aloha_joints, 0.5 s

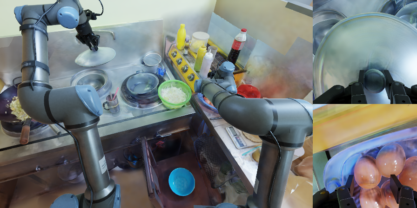R joints -87 -124 -84 -49 94 1, 746 -379 52, 22 9 -97, 4 -100 -8, 55. L joints -73 -126 -28 -103 84 25, 772 366 392, 24 -4 -97, -17 -99 0, 30. Camera -72 -43 859, 67 3 -74, 5 -100 0
[-1.279, -2.198, -0.496, -1.796, 1.463, 0.434, 0.34, -1.520, -2.161, -1.458, -0.862, 1.649, 0.020, 0.63]

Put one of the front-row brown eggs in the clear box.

[-1.279, -2.198, -0.496, -1.796, 1.463, 0.434, 0.00, -1.518, -2.169, -1.460, -0.852, 1.647, 0.030, 0.62]
